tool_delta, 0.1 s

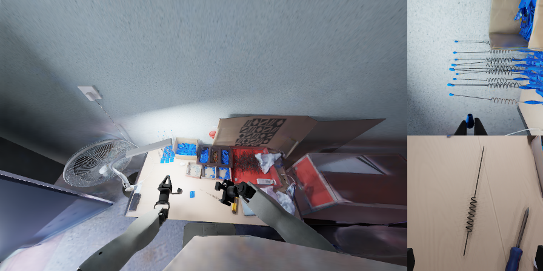R 113 831 170, -48 87 13, 26 0 97, 89. L -233 798 258, 0 5 100, 0 100 -5, 6. Base. Camera 984, 0 80 60, 100 0 0

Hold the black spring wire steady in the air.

R500500500500500500500 L501498502500500500494
